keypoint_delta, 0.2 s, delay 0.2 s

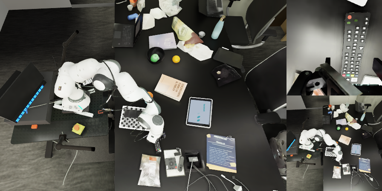R 91 1435 346, 1 99 -13, 97 2 24, 75. Camera 1495, 0 89 46, 100 0 0

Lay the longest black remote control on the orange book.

R509510496506502508498499502
